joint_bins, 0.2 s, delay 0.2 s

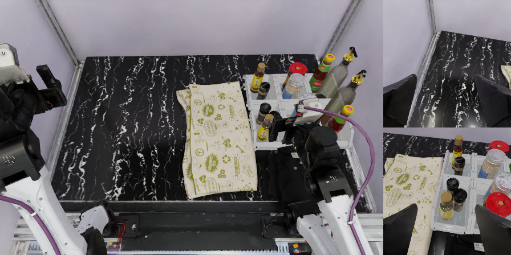R joints 10 32 36 -14 0 0, 266 -256 250, 97 17 -18, 17 -98 1, 86. L joints 25 57 100 -55 13 3, 230 380 462, 96 21 -20, 22 -98 1, 86. Camera -177 6 953, 51 2 -86, 0 -100 -2

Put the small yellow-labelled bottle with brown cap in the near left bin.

130 129 129 128 130 128 255 128 128 128 128 128 128 255
